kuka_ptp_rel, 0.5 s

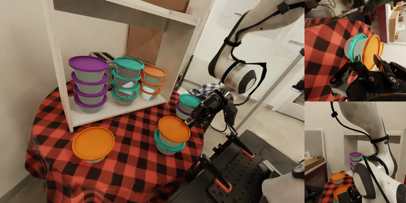R joints -8 34 -21 -139 70 116 -83, 349 -38 131, 9 77 -63, 12 62 78, 43. Camera 178 415 494, 57 -61 -56, -59 -77 24

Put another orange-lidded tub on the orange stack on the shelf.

PTP_REL {A1 0.62, A2 0.04, A3 -0.48, A4 0.01, A5 0.23, A6 -0.18, A7 -0.06}
GRIP(44.0)
